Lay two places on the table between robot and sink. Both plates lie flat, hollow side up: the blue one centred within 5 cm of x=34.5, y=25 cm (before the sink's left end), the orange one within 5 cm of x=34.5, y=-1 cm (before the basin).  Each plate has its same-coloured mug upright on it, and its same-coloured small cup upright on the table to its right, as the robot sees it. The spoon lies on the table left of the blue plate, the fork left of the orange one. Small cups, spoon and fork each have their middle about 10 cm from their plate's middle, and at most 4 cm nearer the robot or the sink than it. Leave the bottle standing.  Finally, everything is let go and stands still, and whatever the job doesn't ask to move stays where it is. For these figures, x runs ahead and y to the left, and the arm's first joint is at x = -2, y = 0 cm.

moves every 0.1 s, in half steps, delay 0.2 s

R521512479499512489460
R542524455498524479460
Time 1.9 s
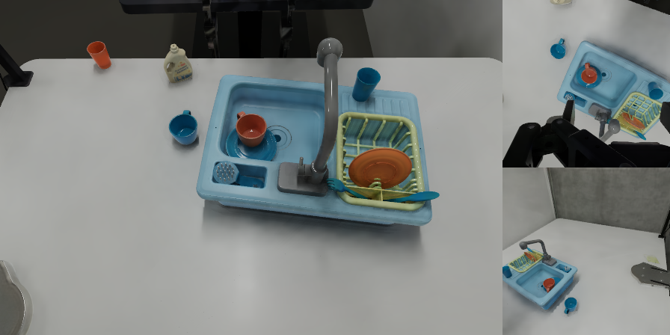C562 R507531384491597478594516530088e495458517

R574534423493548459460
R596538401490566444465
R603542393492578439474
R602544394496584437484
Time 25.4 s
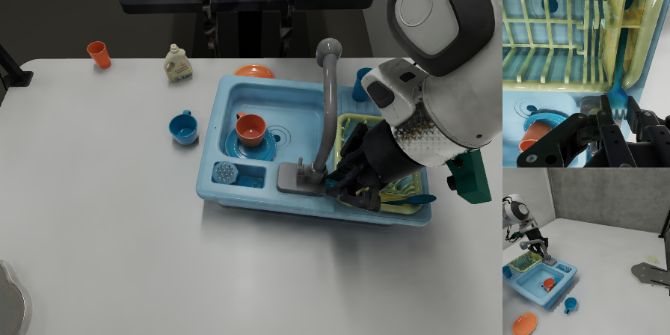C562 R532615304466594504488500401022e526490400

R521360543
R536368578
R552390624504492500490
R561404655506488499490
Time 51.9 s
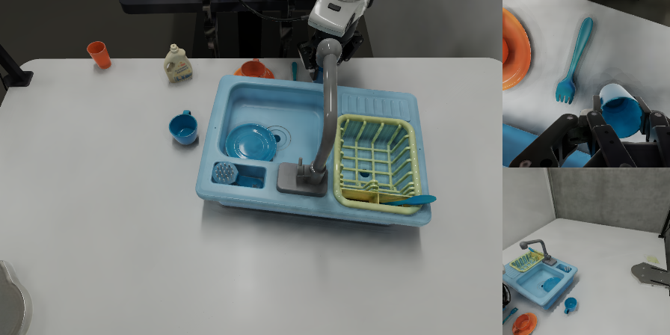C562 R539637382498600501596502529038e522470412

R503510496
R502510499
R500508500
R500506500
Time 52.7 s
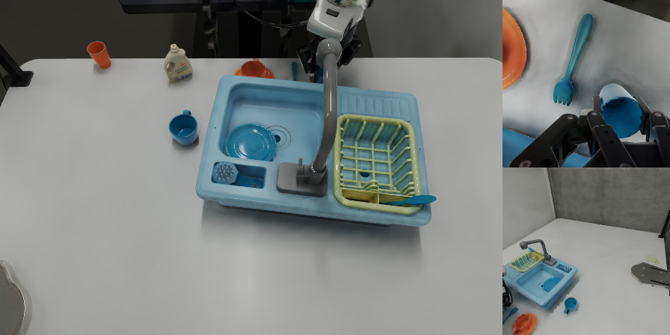C562 R539639382499600500596501529038e523472410

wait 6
R501496502500500500516
R501496502500500500516
R501496502500500500516
R501496502500500500510
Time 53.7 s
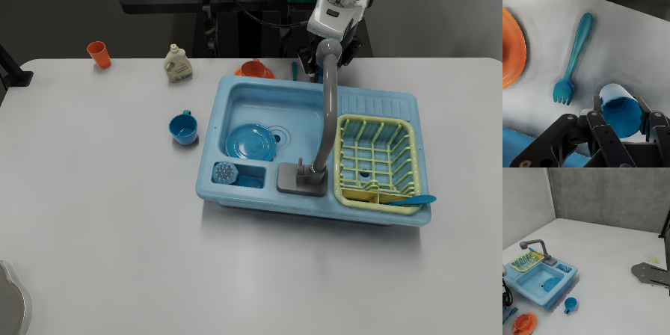C562 R539639381499600500596501530041e523472410

R500468500
R498440501501500502500
R478394495500496513500
R454356494499490525500
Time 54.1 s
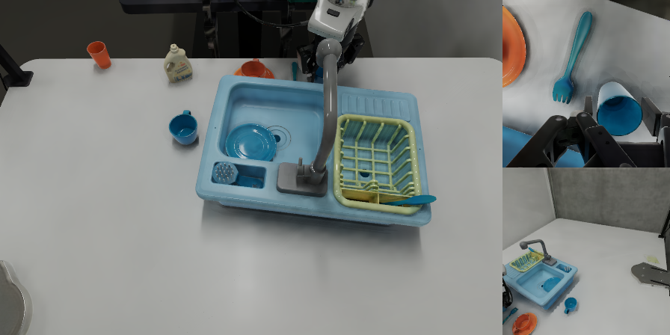C562 R539639381499600499595501530054e523471412

R418340478496484538500
R390340467494480546500
R379368444494480550500
R377398422494480550500
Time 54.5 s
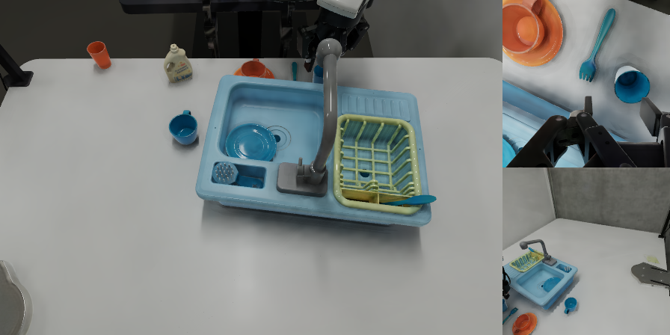C562 R533623376487599497593514535054e518460423

R408452390494480552500
R438496361494480552500
R481538358496482546500
R511572365498484541500
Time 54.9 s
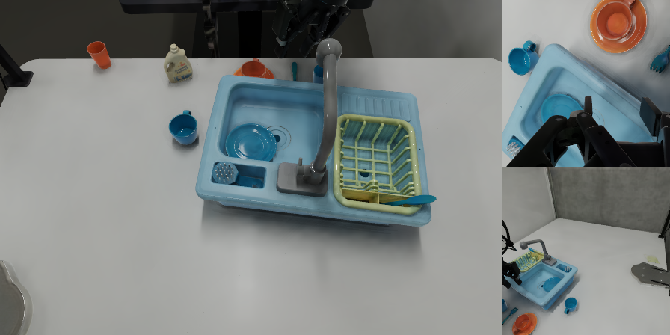C562 R516606364463593490582537543054e515453433

R520586396500488531500
R516584420501492524500
R506564450502496517500
R498538470502498513500
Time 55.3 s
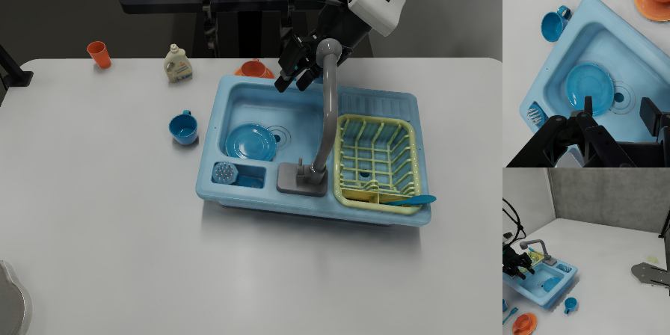C562 R517611347449585484572551547054e524461423

R496520482502498508500
R496508491
R496506496
R496506497
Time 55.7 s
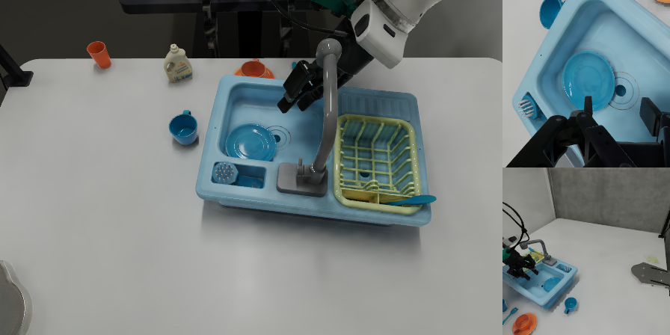C562 R517617343446582484569555548054e529468418

R497508499
R499508498
R500508500
R502504499
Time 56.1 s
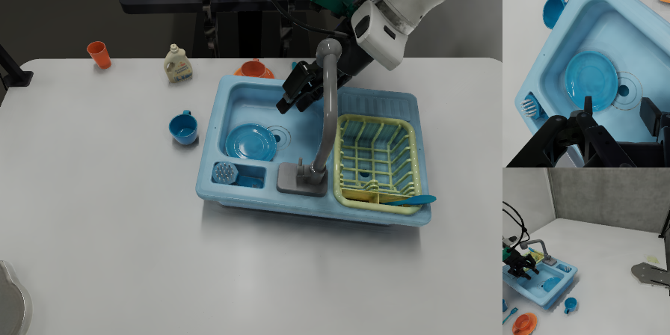C562 R517617342445582484568556548054e530468417

hold
hold
hold
hold
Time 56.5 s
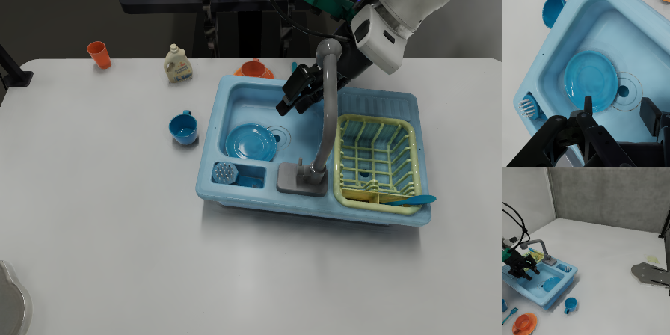C562 R517618342444581484567556548054e530469417

hold
hold
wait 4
R499500503500502500466
R499500503500502500466
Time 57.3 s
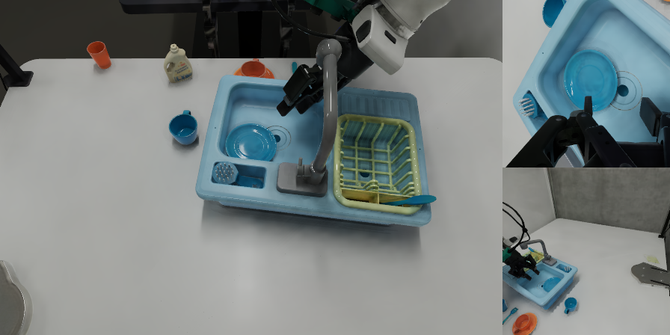C562 R517618342444581484567556549054e530469417

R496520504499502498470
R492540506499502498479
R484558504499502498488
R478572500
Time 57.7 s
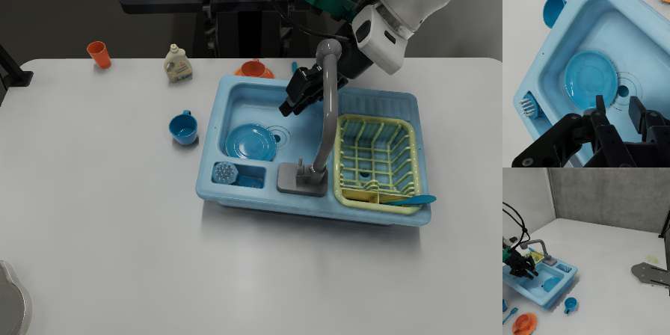C562 R517618342444581484567556549027e530470416

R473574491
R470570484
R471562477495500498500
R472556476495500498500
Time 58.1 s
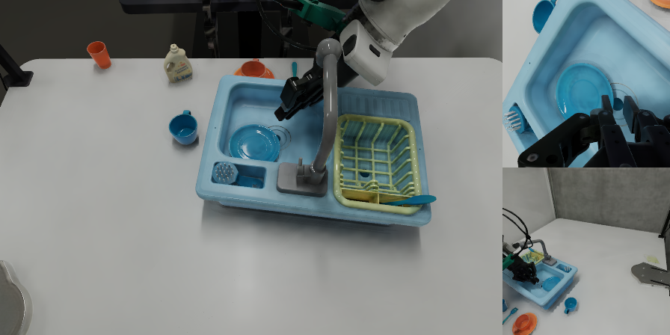C562 R514625344444581486567555550020e532474413

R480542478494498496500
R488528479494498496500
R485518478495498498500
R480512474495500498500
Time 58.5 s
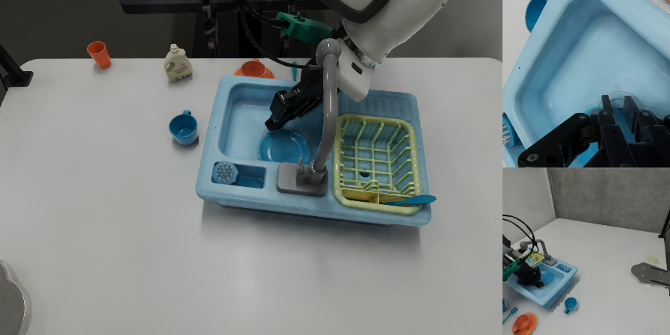C562 R510631343444581486567555550020e532478410

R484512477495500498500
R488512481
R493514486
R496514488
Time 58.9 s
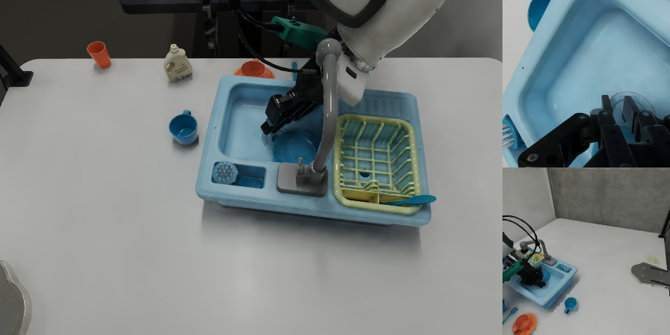C562 R508632341443581486568555548020e532479409

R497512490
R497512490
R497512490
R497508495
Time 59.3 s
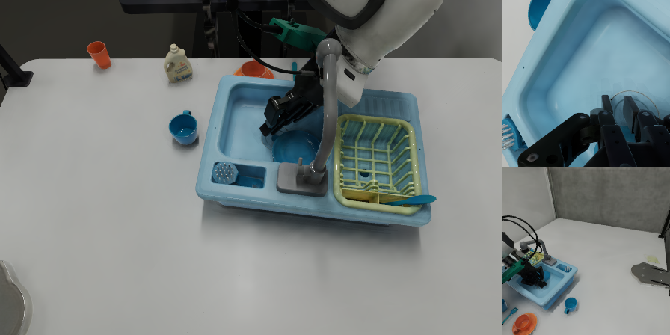C562 R508632340444581486568555549020e532480408

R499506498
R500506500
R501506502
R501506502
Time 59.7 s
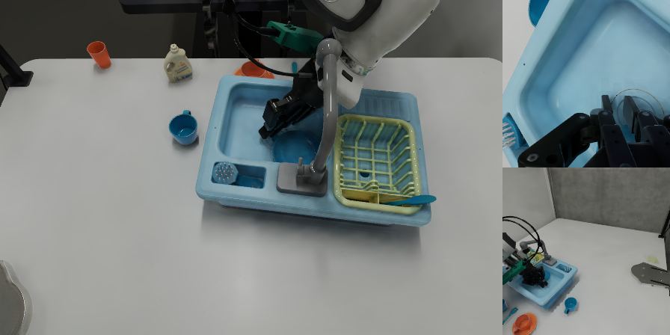C562 R507633339444582484568555548020e532480408

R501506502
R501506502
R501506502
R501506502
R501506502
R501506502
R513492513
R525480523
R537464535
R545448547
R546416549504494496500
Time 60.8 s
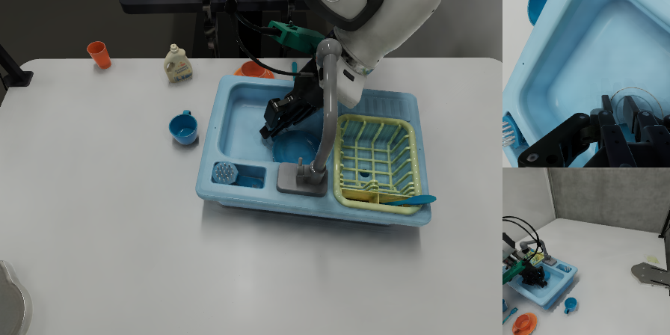C562 R508633339444581484568556548020e532480409

R544386543506490490500
R527386536516466479500
R518396531524442468500
R500418531530422465500
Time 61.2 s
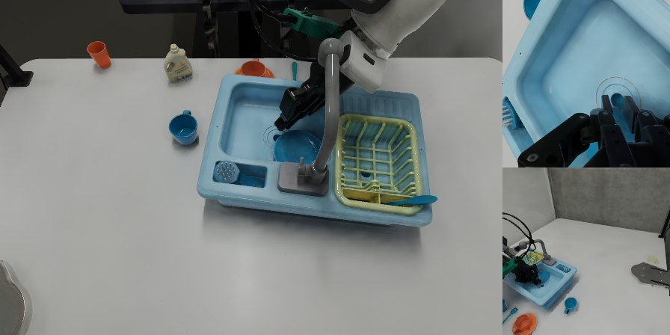C562 R516627342448583481567554552020e532475412

R486434529531412467500
R478450527526404472500
R480460523522400476500
R485468519514398478500
